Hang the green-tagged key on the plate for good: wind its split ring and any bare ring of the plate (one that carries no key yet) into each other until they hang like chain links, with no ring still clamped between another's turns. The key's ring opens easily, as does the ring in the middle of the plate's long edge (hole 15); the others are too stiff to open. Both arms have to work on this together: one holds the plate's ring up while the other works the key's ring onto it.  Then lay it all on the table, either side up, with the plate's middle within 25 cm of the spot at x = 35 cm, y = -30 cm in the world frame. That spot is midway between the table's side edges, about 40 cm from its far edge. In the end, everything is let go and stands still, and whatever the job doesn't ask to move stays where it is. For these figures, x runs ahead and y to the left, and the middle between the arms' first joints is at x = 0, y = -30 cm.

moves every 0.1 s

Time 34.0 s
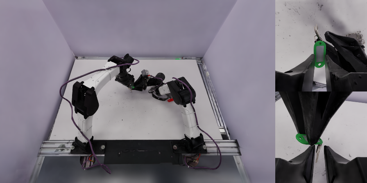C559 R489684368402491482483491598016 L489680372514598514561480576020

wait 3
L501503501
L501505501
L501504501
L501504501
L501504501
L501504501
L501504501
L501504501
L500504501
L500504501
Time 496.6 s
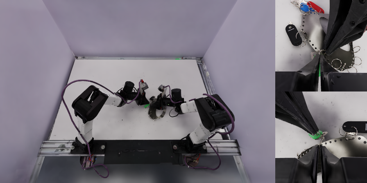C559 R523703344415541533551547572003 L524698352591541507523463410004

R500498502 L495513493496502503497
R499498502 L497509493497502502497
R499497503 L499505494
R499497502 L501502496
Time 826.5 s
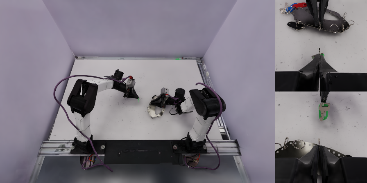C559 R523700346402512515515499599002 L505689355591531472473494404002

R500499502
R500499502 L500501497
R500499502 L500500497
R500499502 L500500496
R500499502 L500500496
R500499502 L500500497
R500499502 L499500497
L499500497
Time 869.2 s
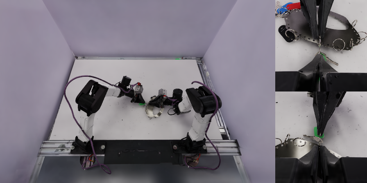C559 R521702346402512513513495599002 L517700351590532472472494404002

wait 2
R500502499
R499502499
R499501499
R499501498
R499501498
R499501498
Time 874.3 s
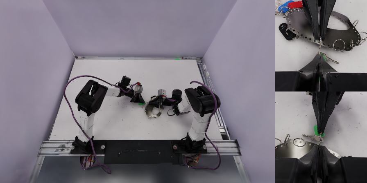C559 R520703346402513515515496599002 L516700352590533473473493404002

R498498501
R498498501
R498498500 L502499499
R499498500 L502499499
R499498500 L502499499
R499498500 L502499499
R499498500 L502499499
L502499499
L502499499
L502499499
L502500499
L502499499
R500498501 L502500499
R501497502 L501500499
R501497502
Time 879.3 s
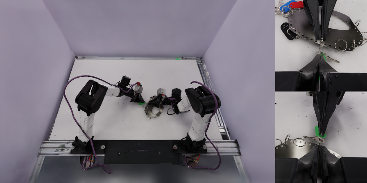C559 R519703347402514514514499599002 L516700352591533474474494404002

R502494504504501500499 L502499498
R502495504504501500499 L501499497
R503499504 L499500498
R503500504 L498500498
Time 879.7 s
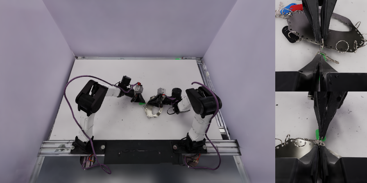C559 R519701347402513513513497599002 L517700352591533474473496404002

R503500504 L498500498
R503500503 L498500498
R503500503 L498500498
R503501503 L498500498
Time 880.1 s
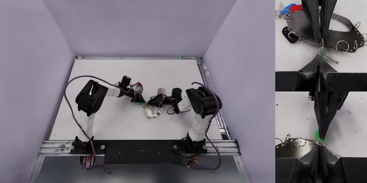C559 R519701347402513512512495599002 L517700352591533473473496404002

R503502503 L498500498
R502502502 L498501499
R501502501 L498501499
R501502501 L498501499
R501502501 L498501499
R501502501 L498501499
R501502501 L498501499
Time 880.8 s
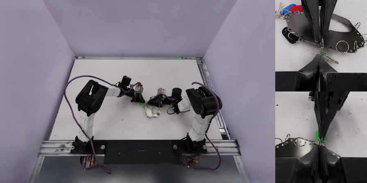C559 R519700347402512512512495599002 L517700352591533473473495404002

R501502501 L498501499
R501502501 L498501499
R501502501 L498501499
R501502501 L498501499
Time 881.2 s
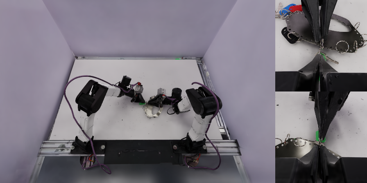C559 R519700346402512512512495599002 L517700352590533473473495404002

R501502501
R501502501
R501502501
R501502501
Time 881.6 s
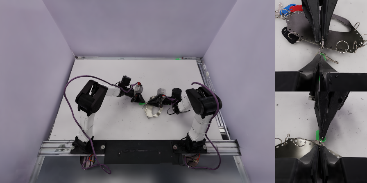C559 R519701346402513513512495599002 L517700352591533473473494404002

R501501501
R501501501
R501501501
R503502502
R506503503
R505503503
R505503502
R505503502
R505503502
R505503502
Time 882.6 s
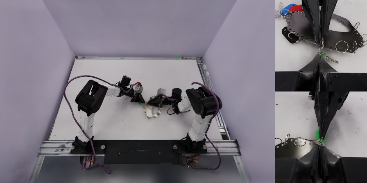C559 R519701347402513513512494599002 L517700352591533473473495404002

R505503502
R504503502
R502503500
R494501490497494502499 L502501506503498501499
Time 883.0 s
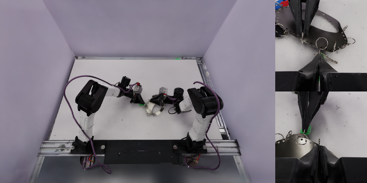C559 R523702351403514521520491598002 L516699349590530469470491405002

R492500487496492502499 L503502509504497501498
R492500488496493502499 L503502509504497502498
R493498489497493502499 L502502509504497502498
R494497491498495502499 L502502509504497502498
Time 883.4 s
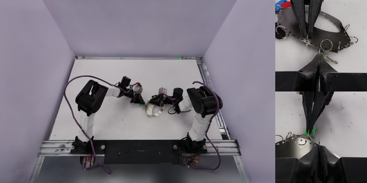C559 R521702349402514517516494598002 L516700349590531470471491405002

R497498494499496502499 L501501509504497501498
R499499498 L501500507503498500498
L501500505
R500498501 L500500502
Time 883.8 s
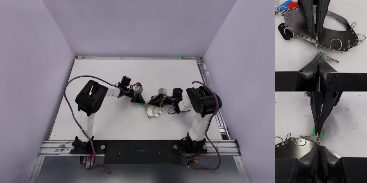C559 R521702348402513514513495599002 L517700351591532472473494404002

R500498502 L500500501
R500498502
R500498502
R501499502
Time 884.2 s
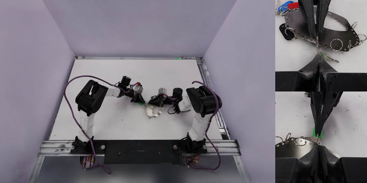C559 R521702348402512514513495599002 L517700351591532473473494404002

hold
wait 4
R500501499
R499501498
R499501498
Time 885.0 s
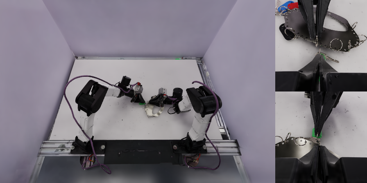C559 R521701348402512514513494599002 L517700351591532473473494404002

R500502497
R500503497
R500503497
R500503496
R500503496
R500504496
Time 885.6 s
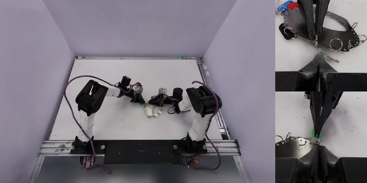C559 R521701348402512514513493599002 L517700351591532472473494404002

R500503497
R500503497
R500502499
hold
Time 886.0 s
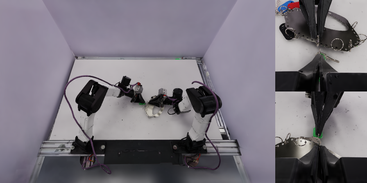C559 R521702348402512514513494599002 L517700351591532472473494404002

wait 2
R500501499
R499502498
R499502498
R499501498
hold
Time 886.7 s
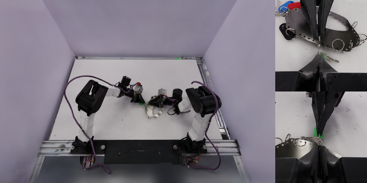C559 R520702347402513514514495599002 L517700351591532472473494404002

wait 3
R501500500 L499500500500500498499
R502500500 L498501500500500496499
L497502500499500495499
L497503500500500493499
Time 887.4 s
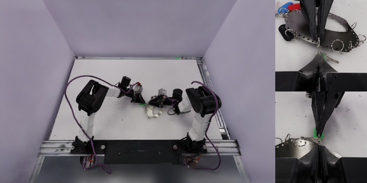C559 R520702347402513515514495599002 L517700351591529471472493404002

L496502500500500492499
L495502500500500492499
L494502501500500492499
L493502501500499493499
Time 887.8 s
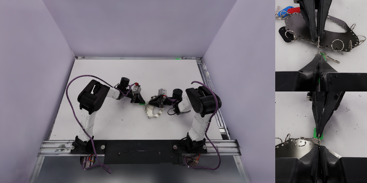C559 R520702347402513515514495599002 L517700351593522470471495404002

L493502501500499495499
L494501500500499497499
L496501500
L497502499
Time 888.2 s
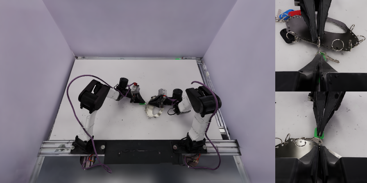C559 R520702347402512514514495599002 L516700351594518470470496405002

L497503500
L498503500
L498503500
L499503500
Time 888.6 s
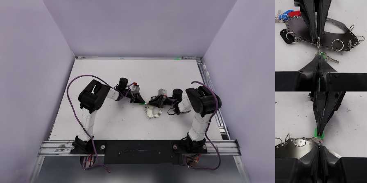C559 R520702347402512514513495599002 L516700351594518470470496405002

L499503500
L500503500
L500503500
L500503500
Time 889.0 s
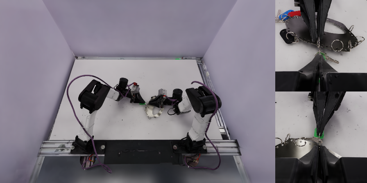C559 R520702347402512514513494599002 L516699351594518470470495405002

L499503500
L499503500
L500503500
L500503501
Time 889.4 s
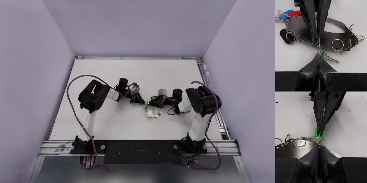C559 R520702346402512513513495599002 L516700351594518470470496405002

L500502501
L500502501
L500502501
hold
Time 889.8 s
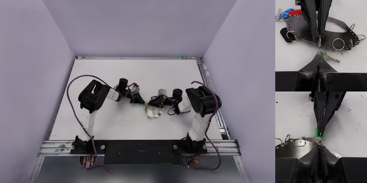C559 R520702346402512513513495599002 L516700351594518471471496404002

hold
hold
hold
hold
R499499501
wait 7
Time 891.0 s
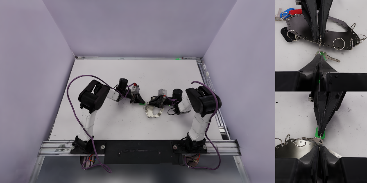C559 R520702346402512513513495599002 L516700351594519471472496404002

hold
hold
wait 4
R499500499
R498500499
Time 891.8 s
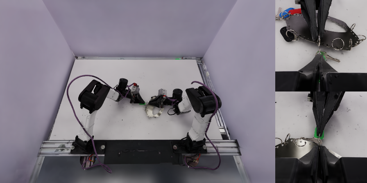C559 R520702347402512514514494599002 L516701351594519471472495404002

R498500499
hold
R499501498
R499501498
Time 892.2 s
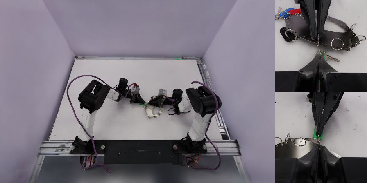C559 R520702347402512515514493599002 L516701351594519471472495404002

R499501498
R499501498
R499501498
R499501498
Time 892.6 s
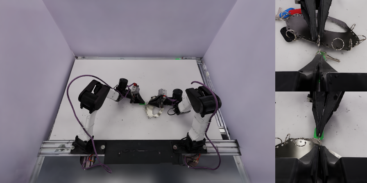C559 R520702347402512515514494599002 L516701351594519471472495404002

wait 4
R499501499
R498501499
R499501499
hold
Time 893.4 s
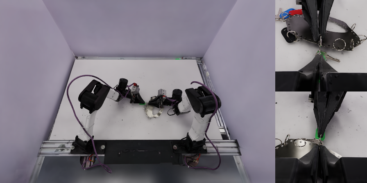C559 R520702346402512514513495599002 L516701351594519471472495404002

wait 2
R500501501
R499502501
R500502501
hold
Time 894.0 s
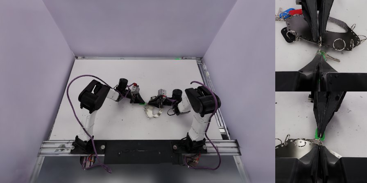C559 R520702346402512514513494599002 L516701351594519471472495404002

hold
hold
R499501501
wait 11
R499500501
R497500501
R495501502
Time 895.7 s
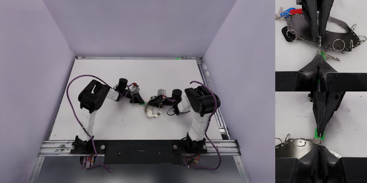C559 R519702347402512515514494599002 L516701352594519472472495404002

R494502503
R495502501
R496502500 L502499498
R497501499 L503499498
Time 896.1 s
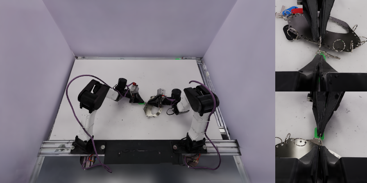C559 R519703348402512515514494599002 L515701353594519473473495404002

R497501499 L503499497
R498501498 L503499498
R497501498 L503499498
R498501498 L503499498
R498501498 L503499498
R498500498 L503499498
R498501498 L503499498
R498501498 L503499498
R498500498 L503499498
R498500498 L503499498
R496501498 L503499498
R494502498 L503499498
R492502497 L503499498
R490503496 L503499498
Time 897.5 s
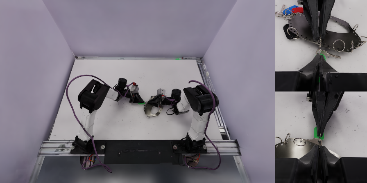C559 R518703348402512515515495599002 L515701353594520474474494404002

R490502496 L503498497
R491501496 L503496497
R492500495 L504495496501503498499
R493499495 L504495495501503498499
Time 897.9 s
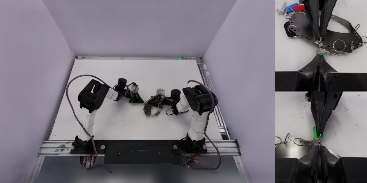C559 R518704349402513517516495599002 L514702353595520475476494403002

R493499495 L504495495502503498498
R493499495 L504494495502503498499
R493499495 L504494495502503498498
R493499495 L504494495502503498499
R493499495 L504494495502503498499
R493499495 L504494495502503498498
R493499494 L504495495502503498498
R493499494 L504495495501503498499
R493499495 L505494495502503498498
R492499492 L504494495502503498498
R491500490 L504494495502503498498
R491500488 L504494495502503498499
R490500486 L505494495502503497498
R491500486 L505494495502504497499
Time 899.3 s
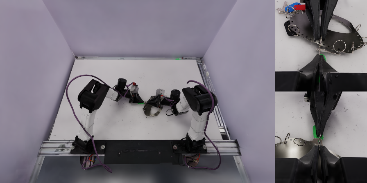C559 R517704349403513518518494598002 L514702353595521475476493403002

R491500486500496500499 L505493495502504497499
R492500487499496500499 L506493495502504497499
R492500487499496500499 L506493495502504497499
R492500487499496500499 L506493495502504497499
R492500487499496500499 L506493495502504497498
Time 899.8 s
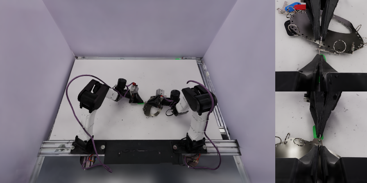C559 R517704349403513519518494598002 L514702353595521475476493403002

R492500487499496500499 L506493495502504497499
R493500486499496500499 L506492495502504497499
R493500487499496500499 L506492495502504497499
R493500486499495500499 L506492495502504497499
R493499486499495500499 L506492495502504497498
R493499487499495500499 L506492495502504497499
R493500486499495500499 L506492495502504497498
R493500487499495500499 L506492495502504497499
R493501487499495500499 L506492495502504497499
R494502488499495500499 L506492495502504497499
R494503488499495500499 L506492495502504497499
R494504488499495500499 L506492495502504497499
R495505488499495500499 L506492495502504497499
R495505489499495500499 L506492495502504497499
R495505488499495500499 L506492495502504497499
